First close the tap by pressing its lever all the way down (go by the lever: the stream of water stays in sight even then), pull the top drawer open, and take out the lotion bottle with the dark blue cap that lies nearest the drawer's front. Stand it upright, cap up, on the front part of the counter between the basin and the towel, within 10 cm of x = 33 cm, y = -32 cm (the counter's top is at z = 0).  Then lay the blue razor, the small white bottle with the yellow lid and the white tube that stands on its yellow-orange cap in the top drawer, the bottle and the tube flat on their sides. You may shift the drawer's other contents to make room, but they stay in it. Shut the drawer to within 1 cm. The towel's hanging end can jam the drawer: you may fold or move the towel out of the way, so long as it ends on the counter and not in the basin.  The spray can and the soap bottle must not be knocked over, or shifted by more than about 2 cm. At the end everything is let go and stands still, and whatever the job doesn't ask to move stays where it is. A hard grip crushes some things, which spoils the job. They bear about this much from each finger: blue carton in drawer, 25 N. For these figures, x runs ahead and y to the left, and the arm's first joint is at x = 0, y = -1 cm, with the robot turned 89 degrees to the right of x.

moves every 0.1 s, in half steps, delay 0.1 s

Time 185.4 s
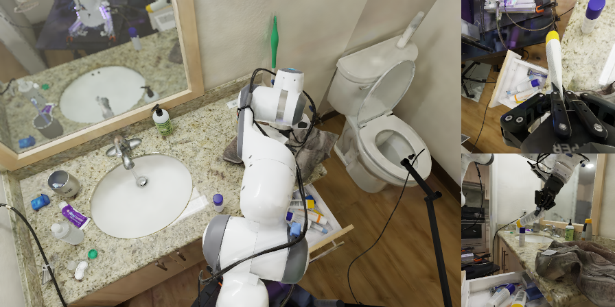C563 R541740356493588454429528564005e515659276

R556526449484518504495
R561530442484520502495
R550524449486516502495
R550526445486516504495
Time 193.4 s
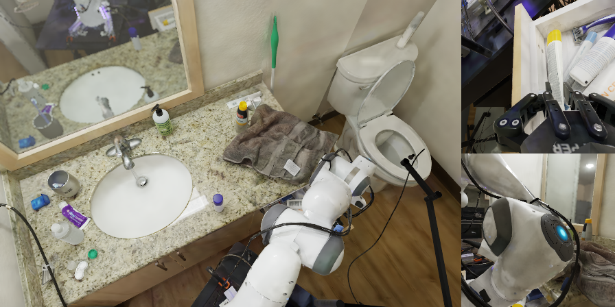C563 R594806319460573445464543583026e546693287

R516422498522478485500
R509442489528472482500
R502458482534468482474
R495464474536466483474
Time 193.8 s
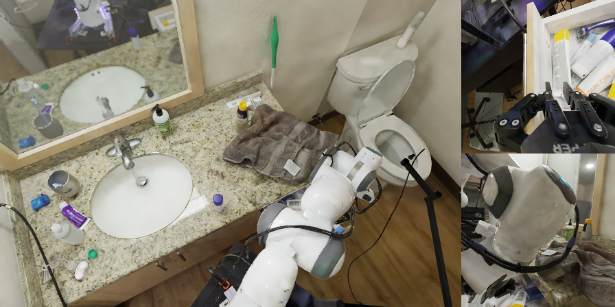C563 R599796321473582450458537583022e542681283

R492466469538466483477
R494466465538468483488
R493464463540468483500
R493464463542470483500
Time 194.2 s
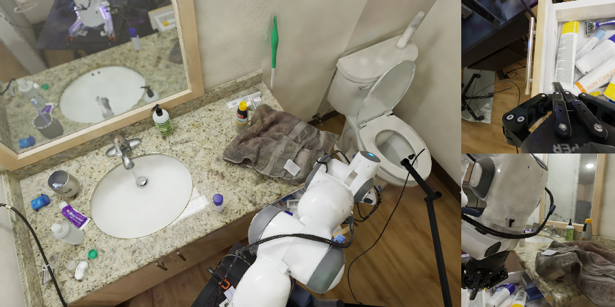C563 R602793319488592463448526581000e536667275

R493464463542470485500
R492464465544470484500
R494464467544470484500
R496464466545472486500
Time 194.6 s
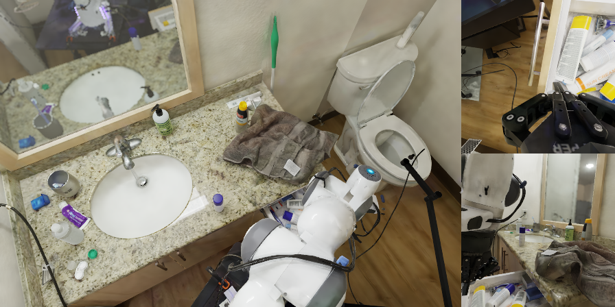C563 R603789315499598481438514578000e531656264

R498462468547474486500
R498460472549476488500
R492468481537482491500
R489476489524488495500
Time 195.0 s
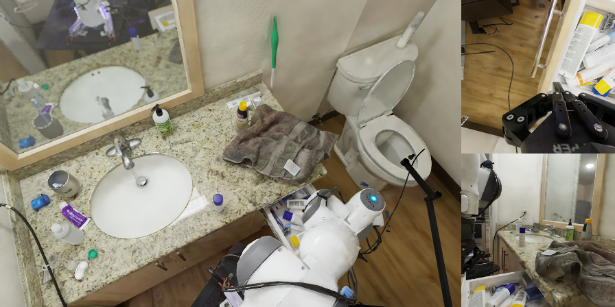C563 R605785310505600502430502572000e529649253

R488482500514494496500
R489488509510496497500
R493492509508496497500
R495494509506498497500
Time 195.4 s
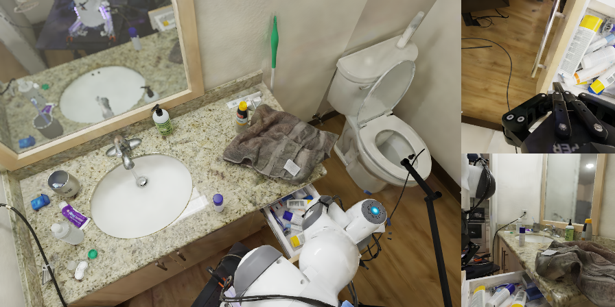C563 R604784310506600506429500570000e527647249

R499494504
R500494500
R500496500
hold
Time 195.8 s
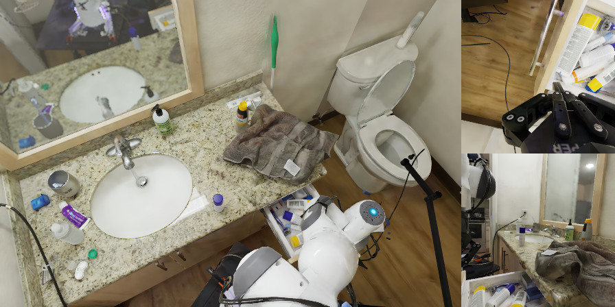C563 R604783310507599507429500570000e527647249

hold
hold
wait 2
R504510485500484500500
R507520473500470500500
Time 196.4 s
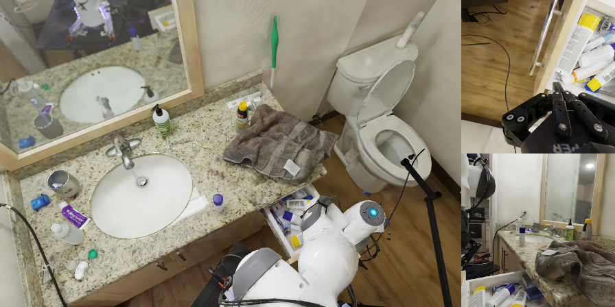C563 R604783310507599508428500569000e527647248

R511528460500458500500
R512532454500454500500
R512534454500452500500
R513536456498450500500
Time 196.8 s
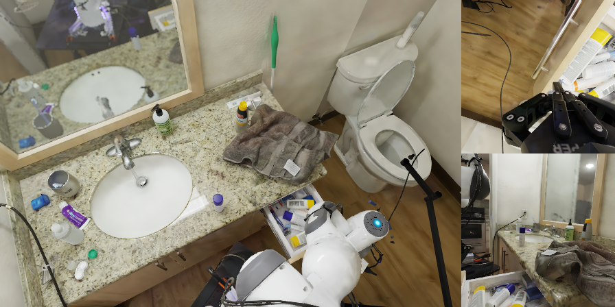C563 R605786303505599510414499551000e529647247

R513538458498450498500
R513540460498450498500
R513540462500450498500
R515542462500448500500
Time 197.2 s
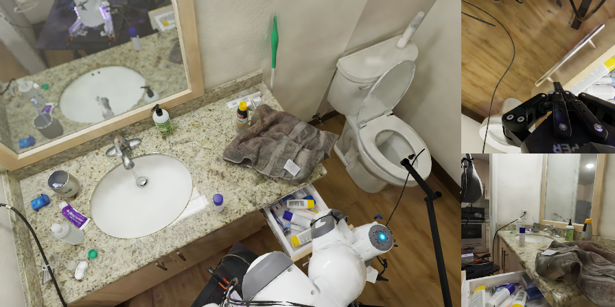C563 R606790297503599510405499530000e531647246

R516544464498448500500
R516546464498450500500
R513552472498450498500
R511556476500450498500
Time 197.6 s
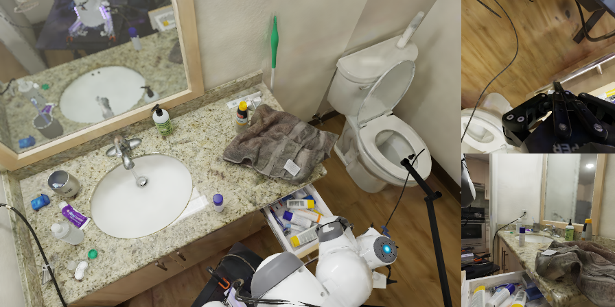C563 R607796290500599510400499501000e535649246

R510562485500450500500
R509564489500450500500
R510566497500448500500
R513566504500448500500
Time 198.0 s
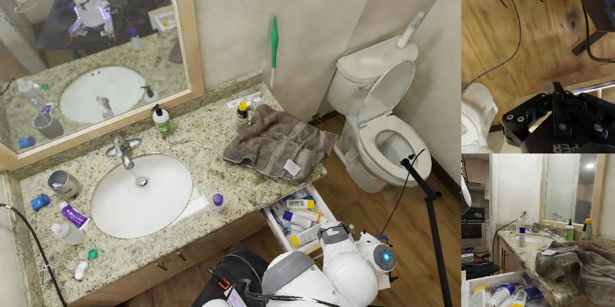C563 R607803287498599510403500478000e540652247

R513578510500458500500
R514590512500466500500
R509572523498478500500
R504550532498488500500
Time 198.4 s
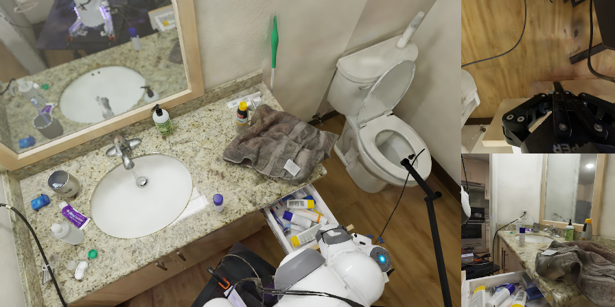C563 R606812286496599509409500458000e546656249

R501524542500494500500
R498508547
R494502547
R490502548
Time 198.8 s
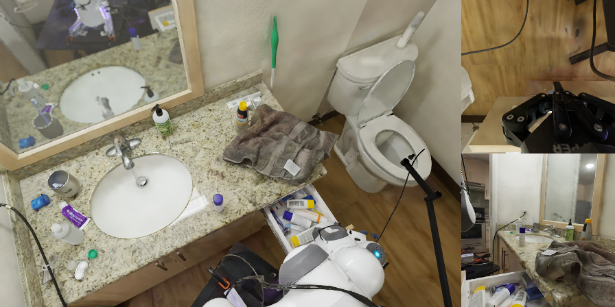C563 R604815292495599509412500453000e549659252

R481502561
R475500574
R467502591504502503500
R459504604511502507500
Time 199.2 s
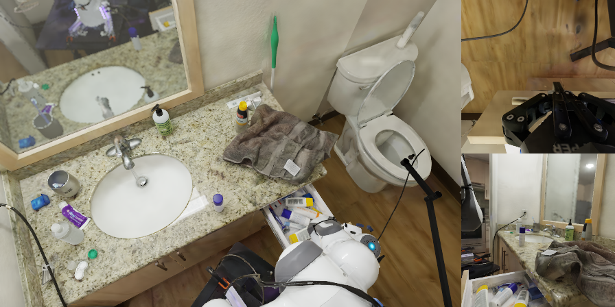C563 R601815297495599510411500453000e547659253

R464506597513502508500
R462508599517502510500
R464510599522502511500
R471512590522502511500
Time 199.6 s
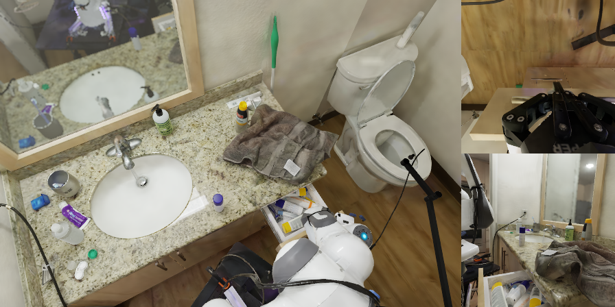C563 R594814311491598518411500454000e548660255

R469512593522500513500
R466512599524500513500e537534505
R470512595522500513500
R464512601524500513500
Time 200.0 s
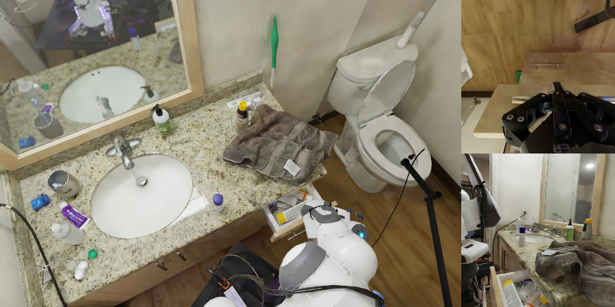C563 R589814320487595527411500454000e551661253

R461512608526500513500
R466512599524500513500
R465512603522500513500
R463512605522500513500
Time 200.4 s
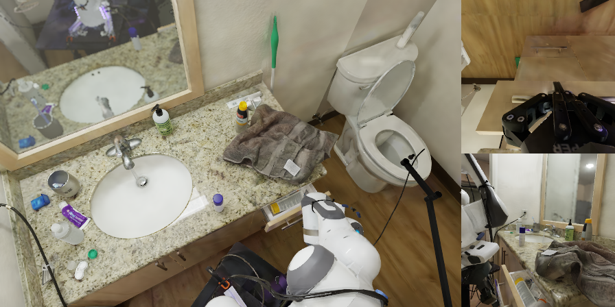C563 R584814331482591536411501454000e555665253

R466512599520500512500
R466512599513500508500
R468512595509500507500
R469512591506500503500
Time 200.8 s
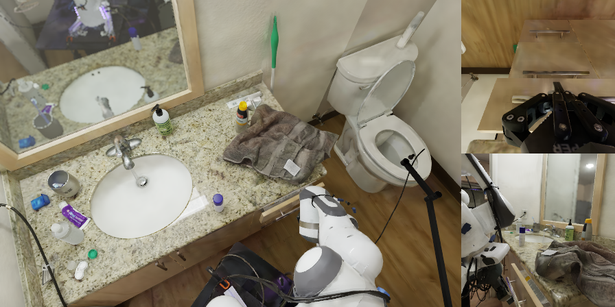C563 R578815342478588543411500454000e559669254

R469510589
R472510580
R477508571500504504500
R482508563500504504500
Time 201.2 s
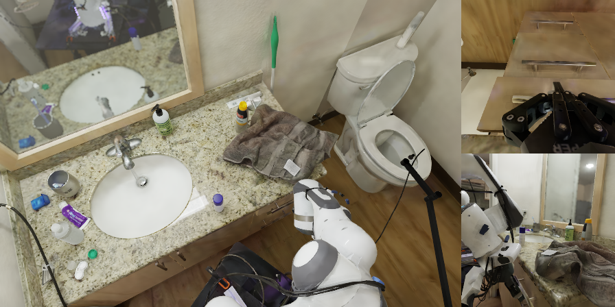C563 R574815351478587544412502453000e559671258

R485508554500504504500
R486508550
R488508548
R490508546
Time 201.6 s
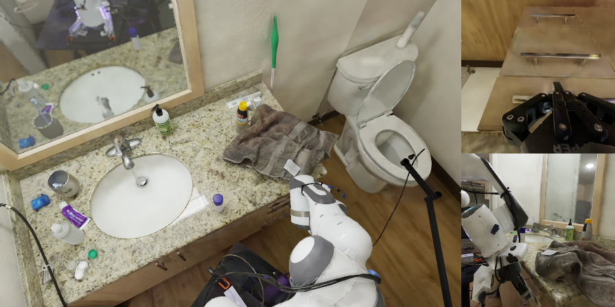C563 R572815355478587544412501453000e558672261

R489508544
R490508546
R486506550
R485506554
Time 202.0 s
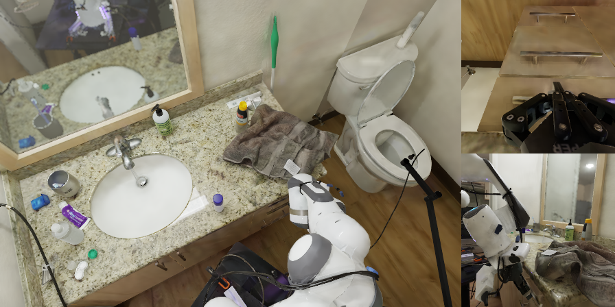C563 R572816356478587544411501454000e557673262

R484504552
R484504552
R484502550
R484502550
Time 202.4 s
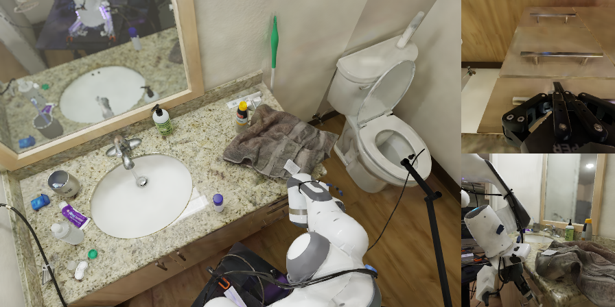C563 R572816356479587544411501454000e557673262

R484502550
R484502550
R484502550
R484502550
R495494525
R508484499
R514480482
R525470457
R528466432
R523466425
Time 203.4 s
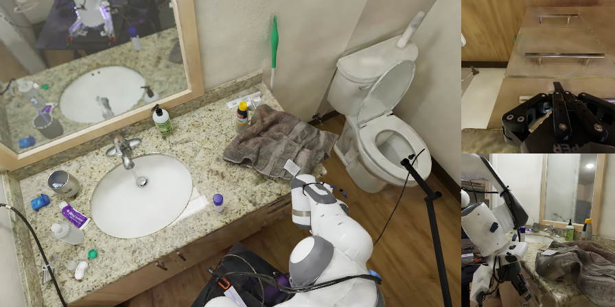C563 R576813352479587545411502455000e558671258

R516442417499498506540
R511418414499496506540
R499382428499496504540
R490356439498496502540
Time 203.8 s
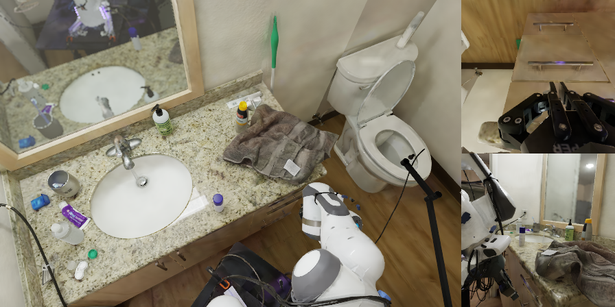C563 R582804341478586546411501455022e554662250

R480338450496498502540
R472332457496498502540
R470332457494500503540
R472334457494502503538
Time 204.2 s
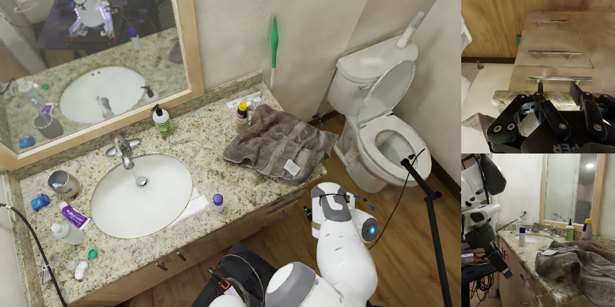C563 R581781337477586546412502453059e538649242

R477384465494504503529
R481432474494504503519
R482472482496504502510
R485494490497502506500
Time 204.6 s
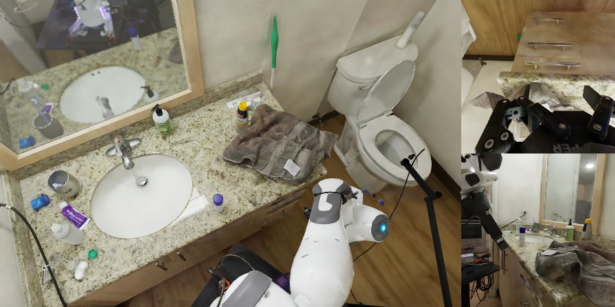C563 R580767333479587545412503453087e522643239

R488500498499502506500
R492498501499502506500
R494494503
R499494504
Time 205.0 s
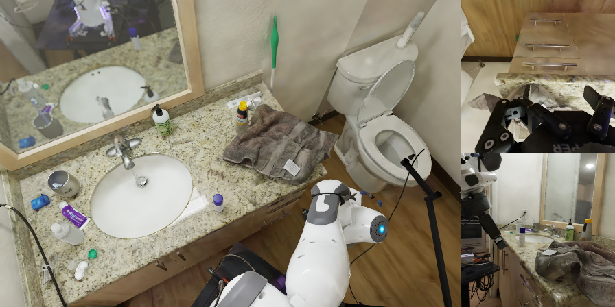C563 R578767332478587545411501454088e521642238

R500494504
R502494504
R502494504
R504496501
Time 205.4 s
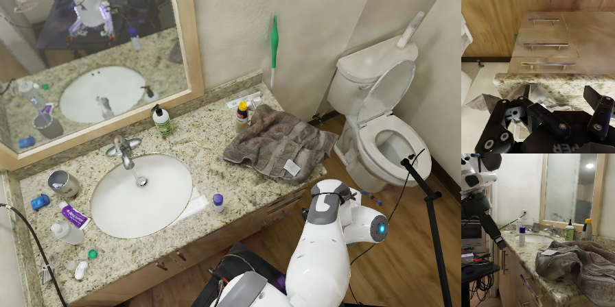C563 R578767332477586545411500454088e521642238

R502498502
hold
hold
hold
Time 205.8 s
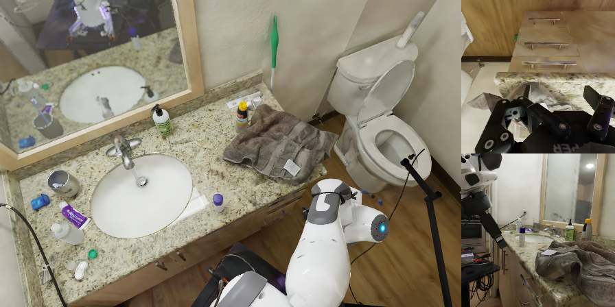C563 R578766333477586545411500454088e521642238

hold
hold
hold
hold
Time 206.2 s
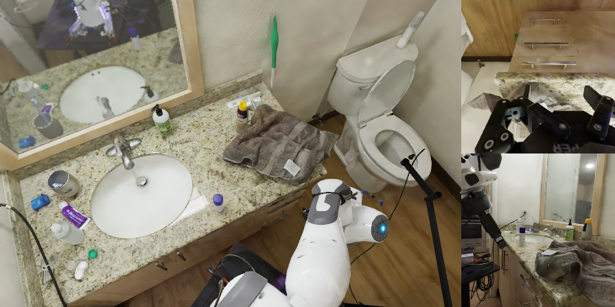C563 R578766332477586545411500455088e521642238

hold
hold
hold
hold
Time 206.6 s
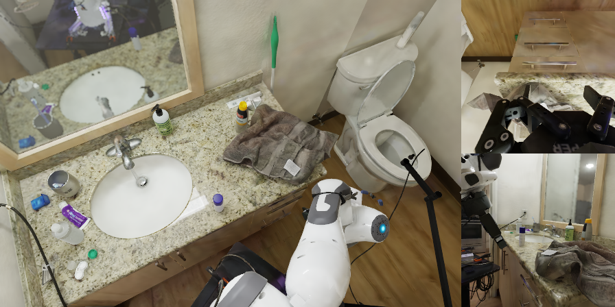C563 R578766332477586545411500455088e521642238

hold
hold
hold
hold
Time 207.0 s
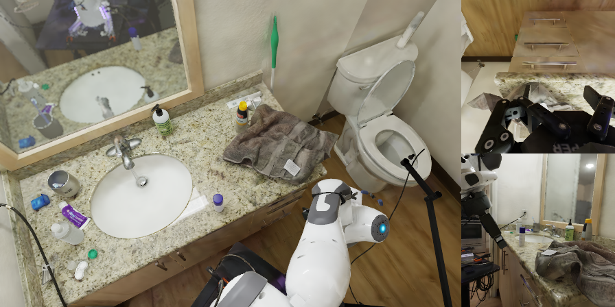C563 R578766332477586545411500455088e521642238

done
